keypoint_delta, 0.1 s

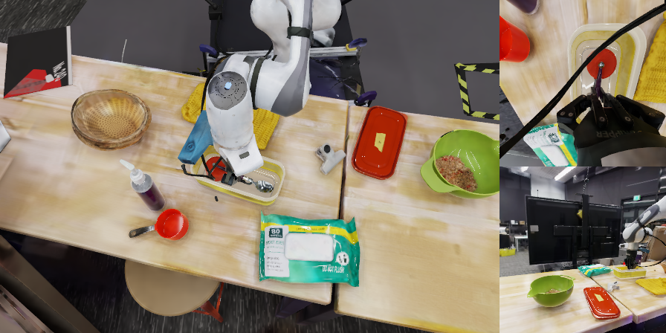R -34 790 382, 1 100 0, 34 -1 94, 14. Camera 821, 0 89 46, 100 0 0

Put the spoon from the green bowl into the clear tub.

R500499501497501489505501512
